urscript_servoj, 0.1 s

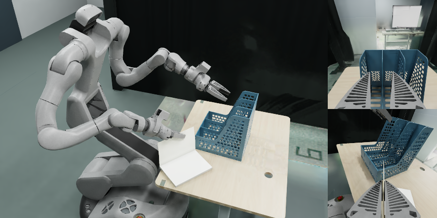R joints -81 -49 -27 -140 20 -43 7, 292 13 143, 57 60 -55, 79 -57 20, 4. L joints 80 5 -8 -143 -4 68 -9, 450 260 270, 91 -5 -42, -6 -100 -1, 56. Base. Camera 612 -1162 1136, -28 78 -56, 94 34 0
servoj([-1.4128, -0.8468, -0.4679, -2.4352, 0.3457, -0.7531, 0.1227]) # right
rq_move(246) # right
servoj([1.3920, 0.0922, -0.1371, -2.4999, -0.0618, 1.1929, -0.1532]) # left
rq_move(136) # left
set_base([0.000, 0.000, 0.0000])

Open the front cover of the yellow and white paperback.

servoj([-1.4512, -0.9711, -0.4665, -2.4397, 0.3041, -0.6084, 0.2032]) # right
rq_move(255) # right
rq_move(137) # left
